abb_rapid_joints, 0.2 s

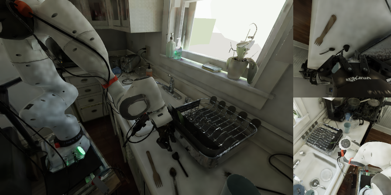R joints -50 0 -6 -147 -41 170 57, 319 -433 64, 13 -42 -90, 96 30 0, 47. Camera -3 -599 553, 58 60 -54, 72 -70 0
MoveAbsJ [-50.2,0.2,-6.2,-147.0,-41.0,170.3,56.6], vmax, fine, tool0;
g_MoveTo 46.5;

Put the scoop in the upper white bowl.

MoveAbsJ [-50.4,0.5,-6.5,-146.2,-41.5,169.2,58.9], vmax, fine, tool0;
g_MoveTo 47.1;
